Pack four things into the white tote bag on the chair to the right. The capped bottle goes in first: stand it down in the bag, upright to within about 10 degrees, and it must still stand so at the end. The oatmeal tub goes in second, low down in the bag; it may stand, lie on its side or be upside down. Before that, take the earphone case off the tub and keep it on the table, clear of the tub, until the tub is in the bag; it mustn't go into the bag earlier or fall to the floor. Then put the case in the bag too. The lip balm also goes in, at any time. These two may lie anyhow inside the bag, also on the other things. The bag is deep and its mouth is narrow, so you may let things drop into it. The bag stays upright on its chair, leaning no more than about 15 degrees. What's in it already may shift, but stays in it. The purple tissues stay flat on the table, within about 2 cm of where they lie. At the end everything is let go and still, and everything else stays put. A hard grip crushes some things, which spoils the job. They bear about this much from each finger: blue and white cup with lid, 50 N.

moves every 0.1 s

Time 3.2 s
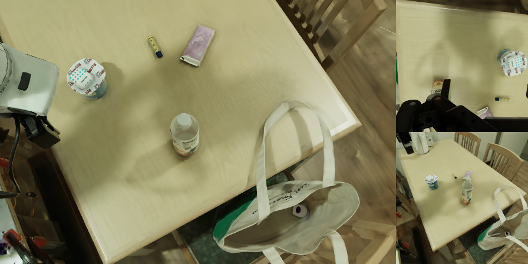C574 R436661304498600510443491582087e328581248

R507503502500503500477
R514506503499506500477
R530513507498513500478
R544519510497519501493
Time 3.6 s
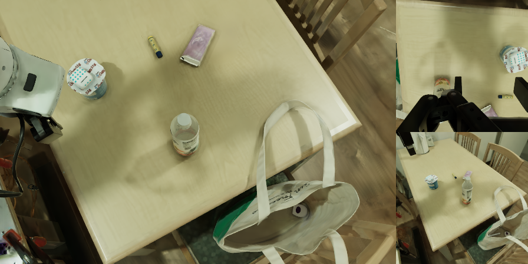C574 R439663305500600510447491585064e331580250

R560525513496525502500
R571528515495529502500
R579530517495532503500
R582531518495532503500
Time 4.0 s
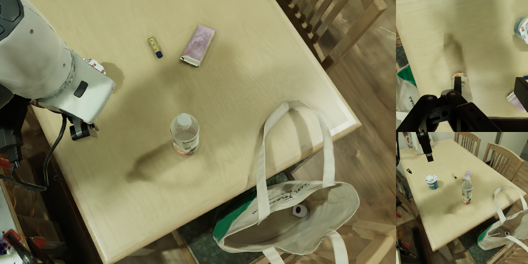C574 R456672308501600507472494596065e347576260

R583531519495532503500
R583531519495532502500
R579534518495530502500
R575538517496527501500
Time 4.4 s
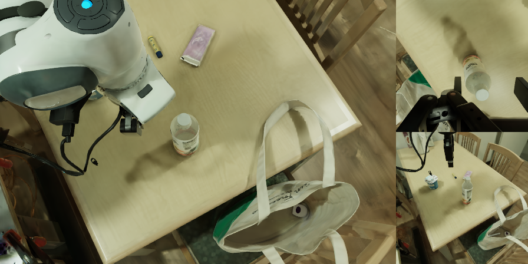C574 R476682314500600503502497600065e369577271

R564542513496520501500
R555544511497514500500
R541537507497508500500
R531528505498505499500
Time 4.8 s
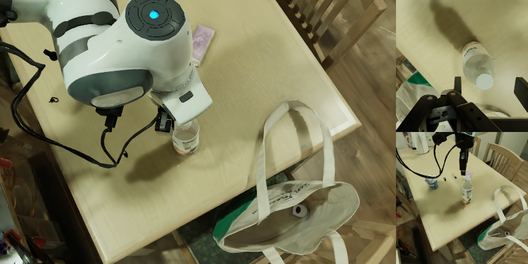C574 R490696317499600501515499599065e385582279

R521514503499504499500
R515503501499503499500
R510496500500503499500
R509493500
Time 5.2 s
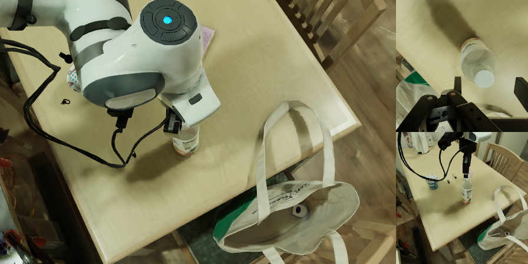C574 R492699317499600500515500599065e389584280

R507494500
R506495500
R505496500
R503498500
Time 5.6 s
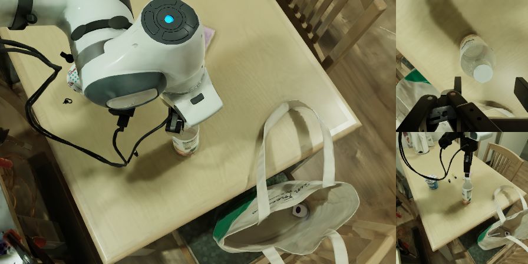C574 R494698318500600501517499598065e390584280

hold
hold
R499502499
hold
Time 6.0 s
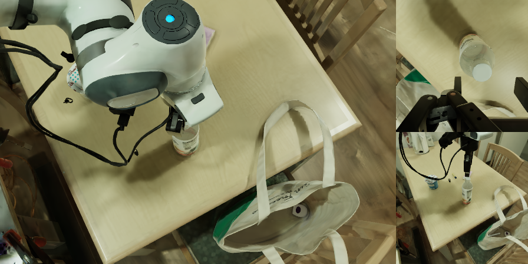C574 R494698318500600501518499598065e390585280

hold
hold
hold
hold
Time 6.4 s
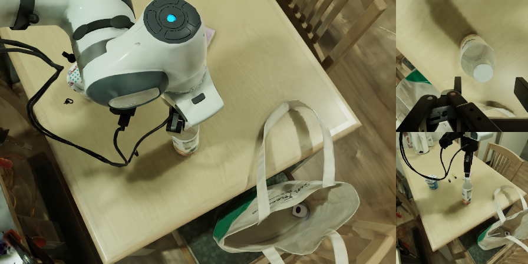C574 R494698317499600500518500598065e390585280

hold
R500507500
R500515500
R500527500
R501536500
R502536501
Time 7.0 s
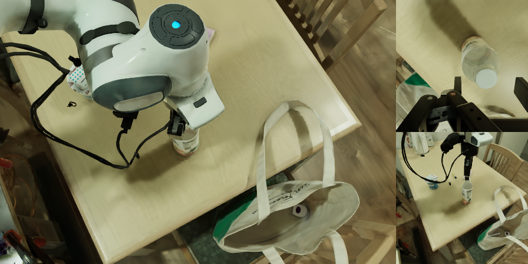C574 R494704317498600499518501598065e393586281

R501533501
R500521501
R499510501
R498503501
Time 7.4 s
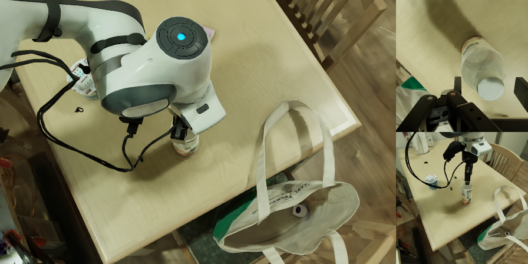C574 R495711317497600499518502598065e396589283

R498499501501500497500
R498499501501500497500
R497499500
R495499499
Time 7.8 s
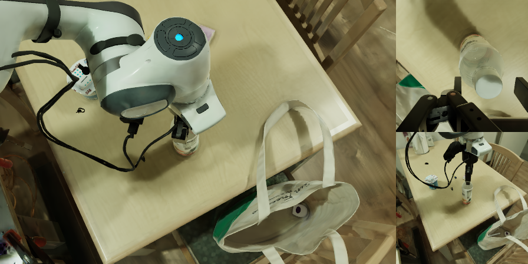C574 R495712318499600500517501598065e396589283

R494498499
R495496499
R496496499
R498496500
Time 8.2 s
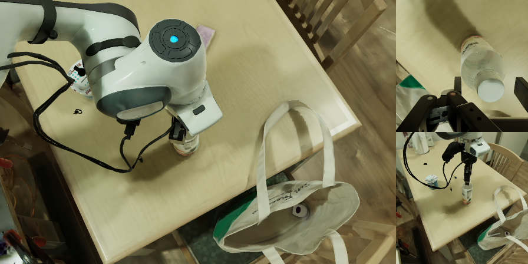C574 R494711317500600500518500598065e395588282

R499498500
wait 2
R501502500
R501502499
R502501499
R502501499
R502501500
R502501500
R501501500
R501501500
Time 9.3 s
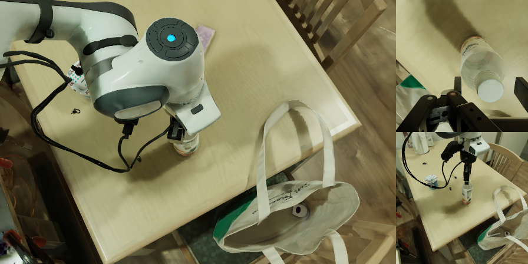C574 R494711317500600500518500598065e394588282

R501501500500500500460
R501501500500500500460
R501501501500500500460
R501501501500500500460
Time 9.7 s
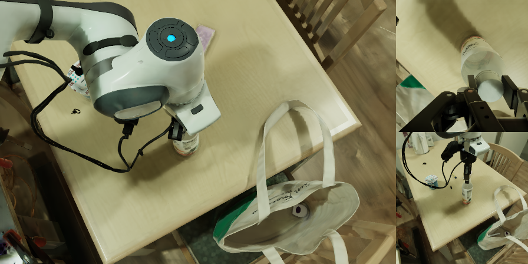C574 R494711317500600500518500598033e394588282

R501501501500500500464
R501501500500500500468
R501492500500500500468
R501483500500500500468
R501464500
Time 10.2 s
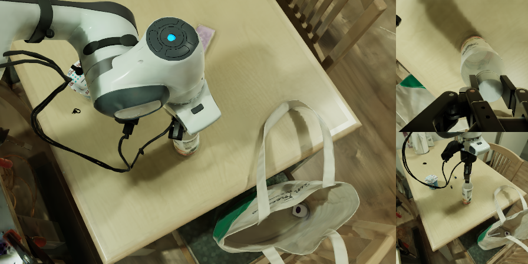C574 R494710318500600500518500598031e394587282

R501444500
R504424494500502501490
R507411488500504501490
R518419475501509500490
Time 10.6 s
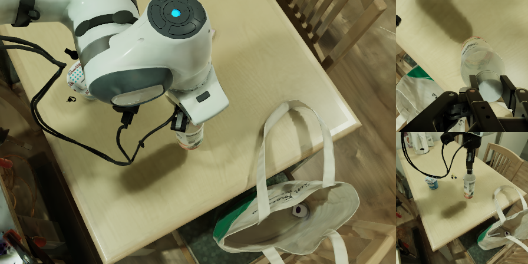C574 R497692316501600500520500598031e390585280

R529433465501513500490
R541459455502517500490
R550479449502520500490
R556494448503522500490
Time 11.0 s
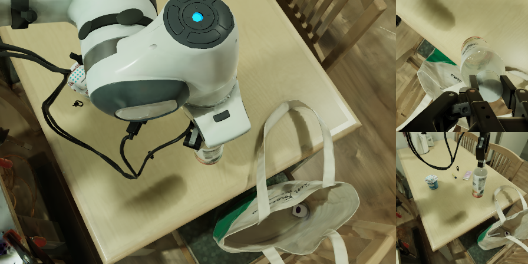C574 R508677302504600500537499593031e390584277

R561503450504523501490
R563506454506524501490
R565506455506524501490
R566504455506523500490
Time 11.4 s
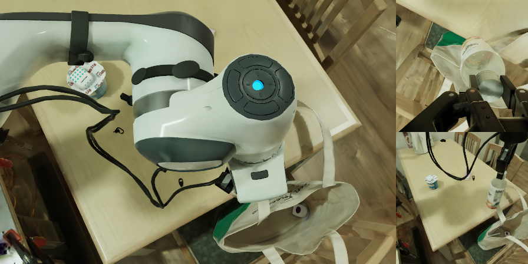C574 R524679284506600500558497581031e402591275

R566503455506523500490
R564507457507521500490
R562512458507520500490
R553521465506515500490
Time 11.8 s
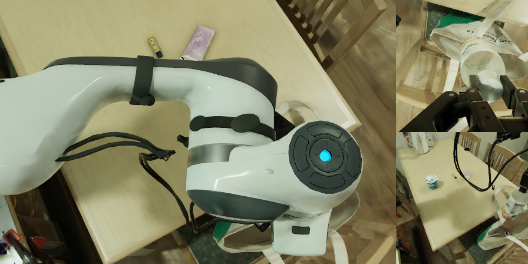C574 R540681268507600501575494566031e415603273

R544528472505511500490
R532529484505506500490
R522525493505503500490
R514513501505501500490
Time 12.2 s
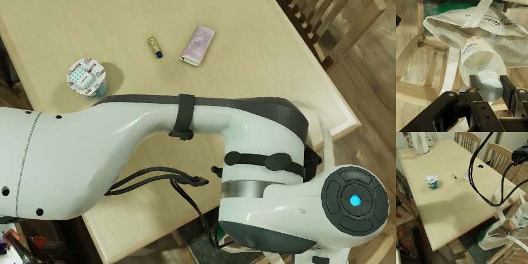C574 R549691261507600500579495561031e424614270

R509502504505500500490
R507495506505500499490
R505493506505500499490
R504495505505500500490
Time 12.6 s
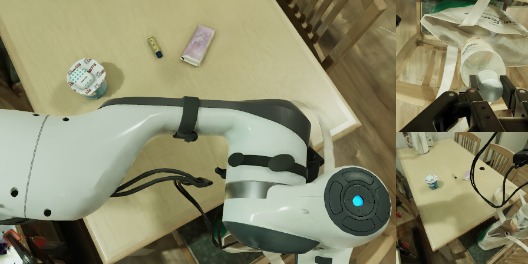C574 R550692261507600500579494561031e425616270

R503496505505500500490
R502497503505500500490
R502499502503500500490
R502501501
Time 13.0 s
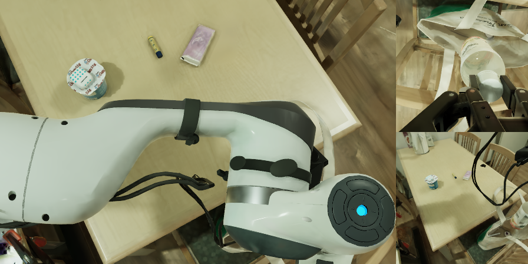C574 R550690262508600504580492559031e425616269

R501502501
R501502502
hold
hold
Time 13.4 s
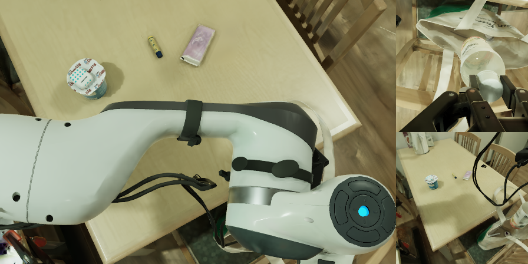C574 R551691262507600504579492560031e426617269

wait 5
R500507500
R501515501
R503532502
R505548503
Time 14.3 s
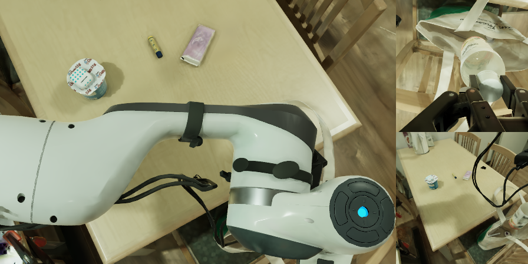C574 R551695263506600505579492560031e426619269

R505559505
R502565506500501499490
R497563508499501500490
R493559510
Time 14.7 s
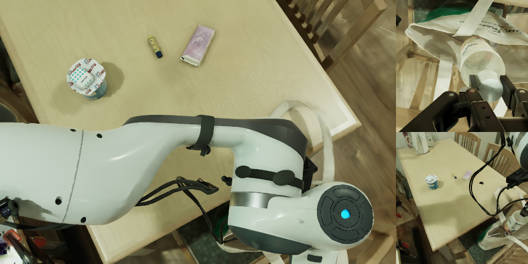C574 R551713264505600505580493560031e429624270

R491554513499500500490
R489551515499500500490
R488549515498501501490
R488548515
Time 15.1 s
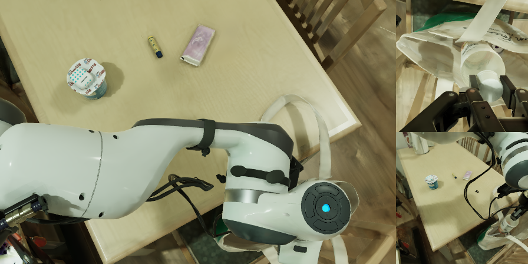C574 R548728268503600505579494561031e431629271

R491549509498501501490
R495550503499502501490
R499551496
R504551491499502501490
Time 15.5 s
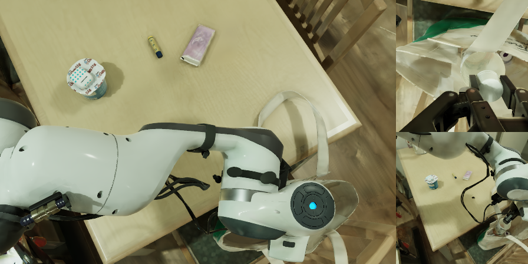C574 R545743270500600505579497561031e433635272

R509550490
R512549490500501500490
R511548493
R509546496
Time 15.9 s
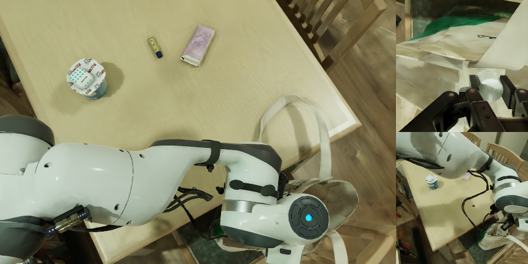C574 R546757267498600505580499560031e435647270

R505543499
R503540500499502499490
R500535501499504498490
R499532500499505498490
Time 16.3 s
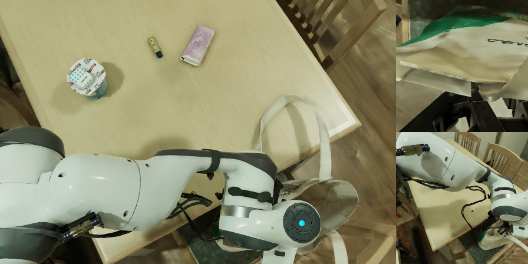C574 R545769266497600506580499560031e436656269

R497530499499507498490
R495528498498508498490
R495525498498508498490
R493523498498508498490
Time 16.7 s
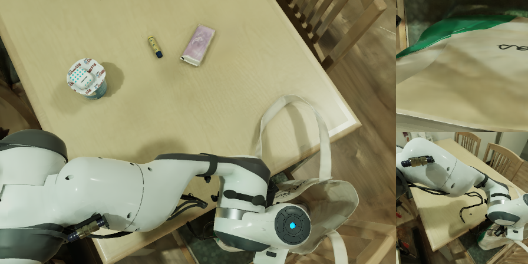C574 R543777266497600506584499555031e436660269

R495516498498506498490
R496509499498504498490
R498504500498503498490
R498501500498503499490
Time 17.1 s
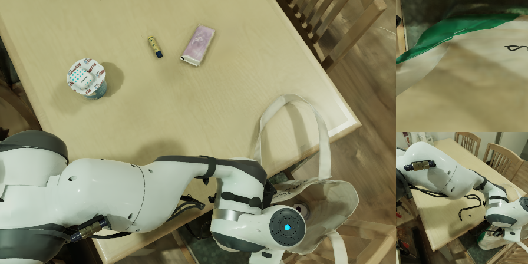C574 R542780265498600506585499553031e436661269

R498500500498503499490
R498501500498502499490
R497501500
R496500501
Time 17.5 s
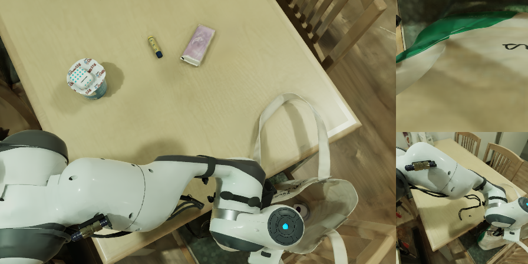C574 R543780266500600505586497551031e436661269

R496499500
R496497499
R497496497
R499496497
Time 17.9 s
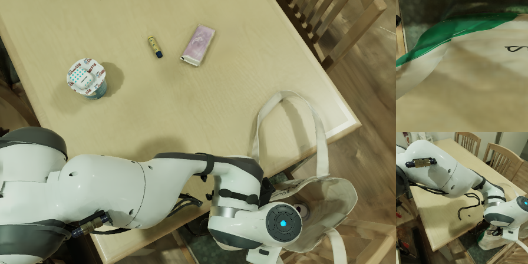C574 R542780266499600505586498551031e436659270

R500498498
hold
hold
hold
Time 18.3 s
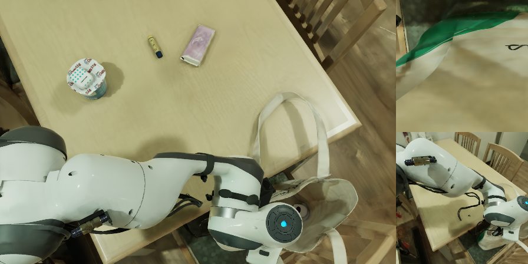C574 R542780265499600504586499551031e436659270

hold
hold
R500501500500500500533
R500501500500500500533
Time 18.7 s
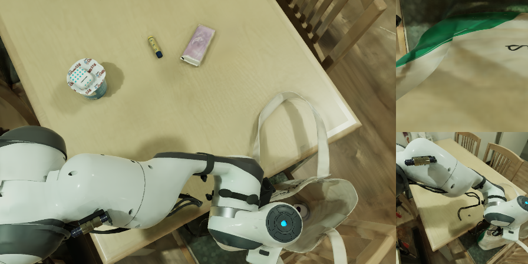C574 R542780266499600504586499551034e436659270

R500500500500500500533
R500500500500500500527
R503493500500498500515
R506485500500497500500
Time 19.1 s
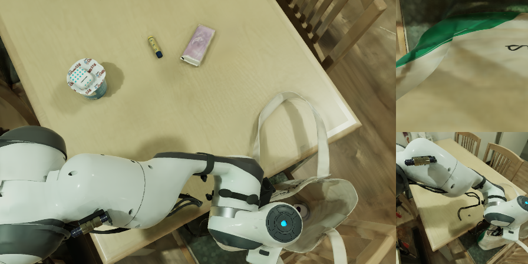C574 R542779266499600504586498551064e436658270

R512470501500494500500
R517456501500491500500
R517439501499490500500
R515428499499490500500
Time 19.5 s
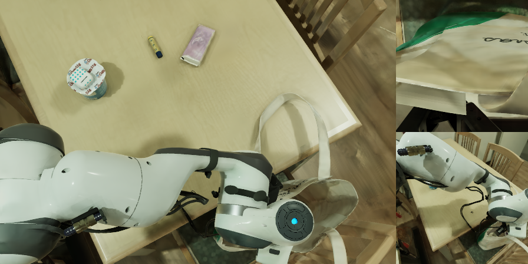C574 R546768267501600505583497556064e436654270

R509418498498493500500
R502412497497495500500
R492410499496496501500
R483411502496496502500
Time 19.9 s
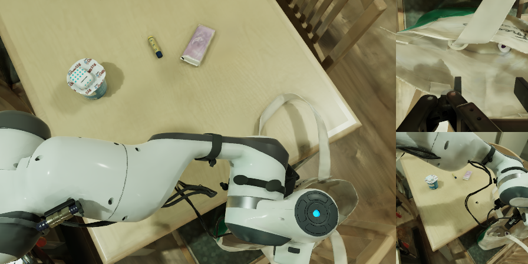C574 R551743267503600504581495558064e434640272

R467423512497496502500
R454435520497496502500
R436456532497495503500
R424472541497494503500
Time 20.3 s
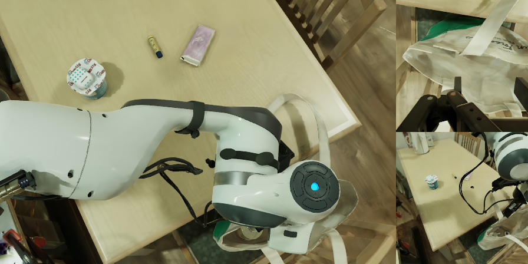C574 R542723274502600503579497561064e426620276

R417483547498494502500
R413488549498494501500
R413489548498495500500
R414487547498495499500
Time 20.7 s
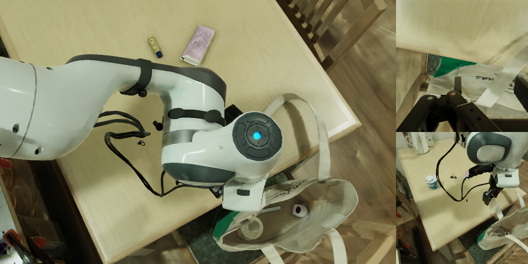C574 R520721291500600503576499565064e412602283

R417485546498495499500
R419484546498494499500
R421484546498494498500
R423484546498494498500
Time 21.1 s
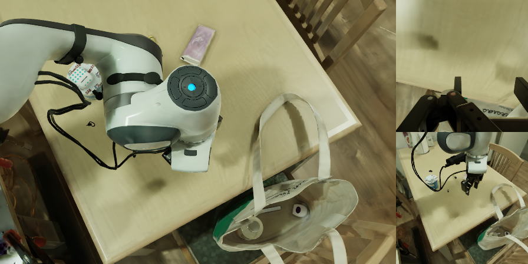C574 R496719306498600501572500569064e398590285

R425484547499495497500
R426483548499495497500
R427483548500495497500
R428482548500494497500
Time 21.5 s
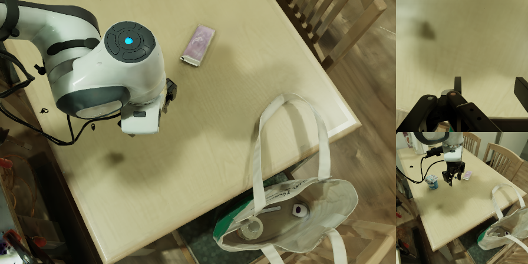C574 R473717322498600501569501572064e385583284

R430482548500494497500
R431482548499494497500
R432483548500494497500
R433484549500495496500
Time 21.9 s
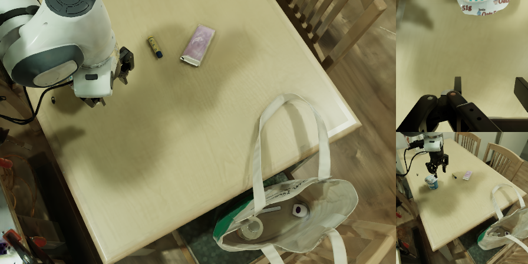C574 R450714338497600500565502576064e374579281

R438493546500495496500
R442501544500495496500
R456514535500496496500
R468524527500497496500
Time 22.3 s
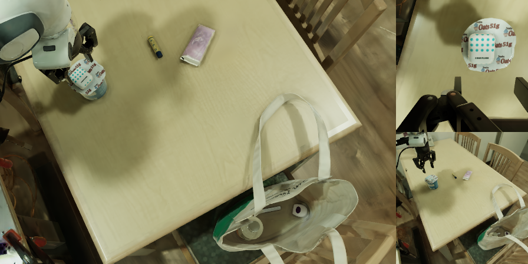C574 R431716350497600500562502579064e369578282

R484526517500499497500
R495527513
R503519510
R507512509
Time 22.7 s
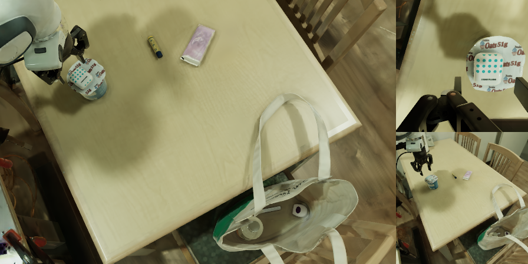C574 R426722352497600500562502579064e370579284

R508506509
R508501510
R508500510500499497500
R508500510500499497500
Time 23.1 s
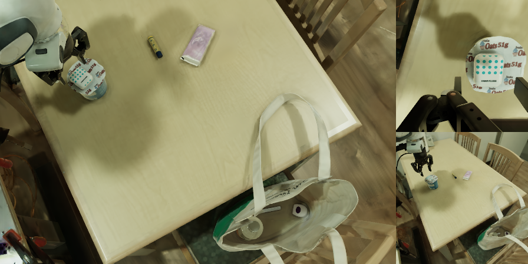C574 R426723353498600500562501579064e371579285

R508500509
R507501507
R506501504
R504502502
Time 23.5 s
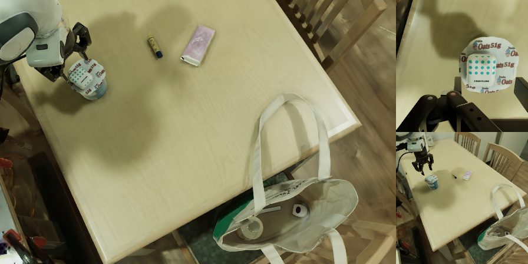C574 R427723355500600500561500579064e371580286

R503501500
R501500498
R501499498
R500499498
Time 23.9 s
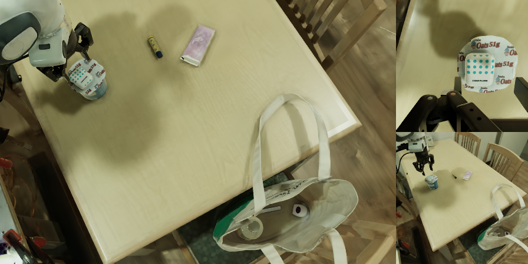C574 R428723355500600500561500579064e372580287

R499498498
R499498499
R499498499
R499498499
R499498499
R499498499
R498507498500500500511
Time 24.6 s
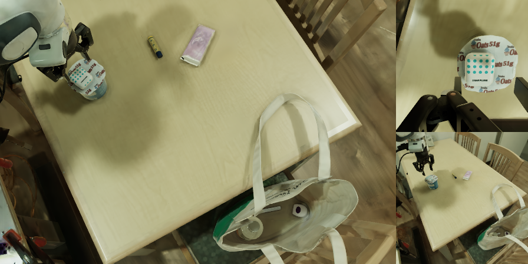C574 R428723355500600500561500579064e372580287

R498515498500501500511
R497528498500501500511
R497539498
R497542498
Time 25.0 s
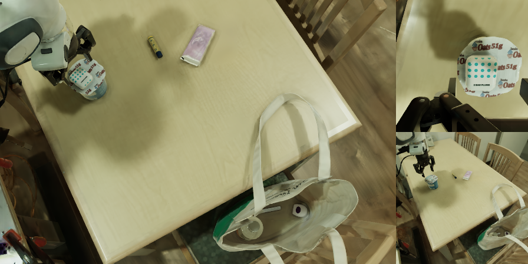C574 R428728355500600500561500579075e374581290

R498540498
R499528499
R500516499
R501507500
